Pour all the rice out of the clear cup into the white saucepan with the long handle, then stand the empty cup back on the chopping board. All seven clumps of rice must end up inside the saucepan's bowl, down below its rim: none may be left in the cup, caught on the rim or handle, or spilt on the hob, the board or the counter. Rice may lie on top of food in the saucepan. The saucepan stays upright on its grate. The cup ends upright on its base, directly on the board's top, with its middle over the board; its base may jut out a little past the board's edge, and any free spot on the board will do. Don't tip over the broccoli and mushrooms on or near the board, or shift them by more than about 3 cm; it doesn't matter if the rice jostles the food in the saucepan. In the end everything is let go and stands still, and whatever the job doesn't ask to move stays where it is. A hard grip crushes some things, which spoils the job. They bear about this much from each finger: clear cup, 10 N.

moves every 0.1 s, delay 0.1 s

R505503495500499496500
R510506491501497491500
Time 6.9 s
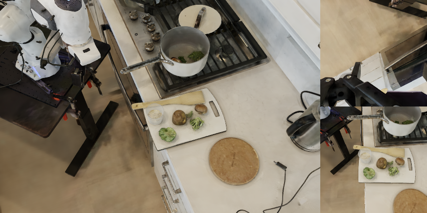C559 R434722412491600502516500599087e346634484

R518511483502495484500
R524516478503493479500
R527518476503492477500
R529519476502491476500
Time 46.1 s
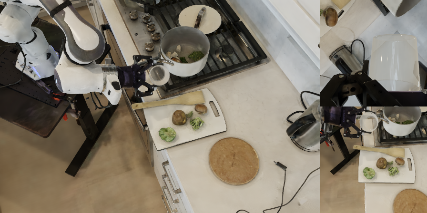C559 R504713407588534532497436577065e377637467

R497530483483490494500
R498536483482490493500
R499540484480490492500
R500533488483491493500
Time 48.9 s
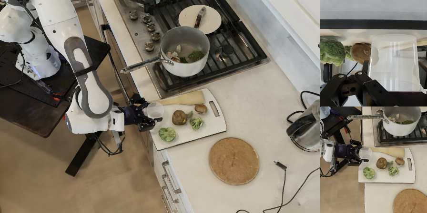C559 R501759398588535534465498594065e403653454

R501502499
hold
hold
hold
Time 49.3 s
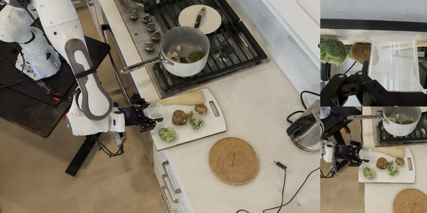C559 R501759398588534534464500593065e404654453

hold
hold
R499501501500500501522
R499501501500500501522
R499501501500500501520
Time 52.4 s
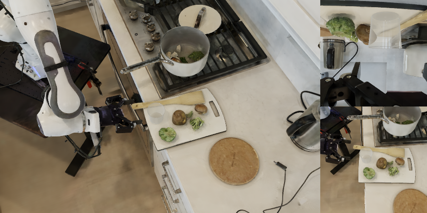C559 R483745391587534535463500593087e391646454

R500502497
R500503497
R500502498
R500502499
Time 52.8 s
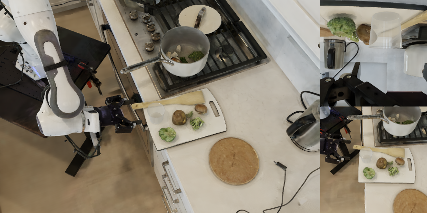C559 R483745391587534534463500593087e391646454

hold
hold
hold
hold
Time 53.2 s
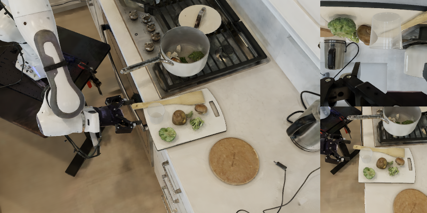C559 R483745391587534534464500593087e391646454

hold
hold
hold
hold
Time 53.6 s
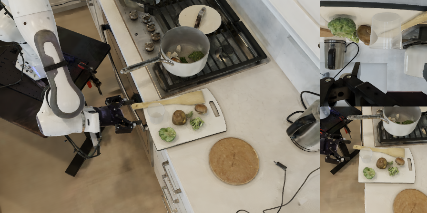C559 R483745391587534534464500593087e391646454

hold
hold
hold
hold
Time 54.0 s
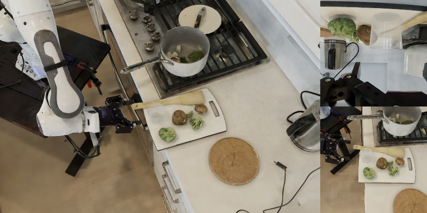C559 R483746391587534534464500593087e391646454

done
